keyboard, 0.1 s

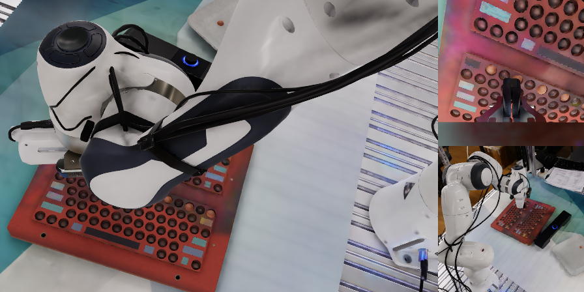R -90 690 305, 0 100 -1, 99 0 13, 0. Camera 733, 15 87 48, 98 -18 0

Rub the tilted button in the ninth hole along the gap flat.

> f2
